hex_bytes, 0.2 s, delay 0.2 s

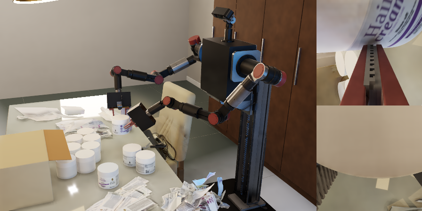R -227 774 1887, 6 91 -41, -98 -2 -19, 60. L -180 777 1782, -78 59 20, 60 80 0, 0. Camera 941, 0 34 94, 100 0 0

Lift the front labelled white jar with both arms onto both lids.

7FC8017FF8008008002AF8007FA806800800800FFF
